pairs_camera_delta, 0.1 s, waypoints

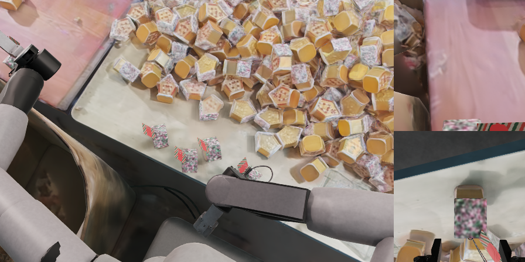R 128 134 1012, 27 5 96, -72 -65 23, 62. L -521 -191 1130, -53 -10 84, 57 -78 27, 46. Camera 1101, 0 -32 -95

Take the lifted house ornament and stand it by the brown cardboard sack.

R: position x=-3 y=-2 z=+0 rotation rx=+0.4 ry=-0.6 rz=+0.0 grip=+1 | L: position x=-12 y=+0 z=+16 rotation rx=+0.1 ry=-0.2 rz=-1.6 grip=-44
